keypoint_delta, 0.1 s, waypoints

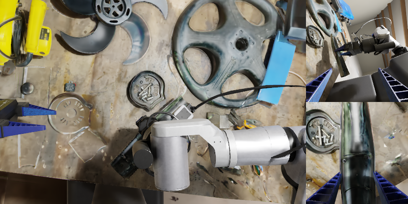R 124 767 -69, 10 99 9, 68 0 -73, 68. L -145 635 -21, 100 -1 -1, -1 -96 -29, 103. Camera 861, 16 99 3, 99 -16 0

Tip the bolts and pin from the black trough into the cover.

R506537472565487502506488560 L500499500501498499499507501
